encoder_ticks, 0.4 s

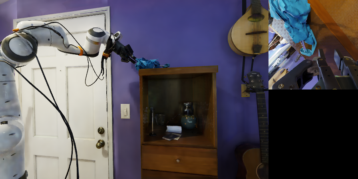R joints -16 -7 6 -86 -44 106 13, 558 -260 83, 28 -72 -64, 44 69 -58, 24. Camera -155 -722 -97, 84 55 -1, 55 -84 -2
1871,1970,2111,1072,1553,3255,2196,24

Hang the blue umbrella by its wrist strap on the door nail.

1849,2075,2107,1174,1489,3288,2247,23
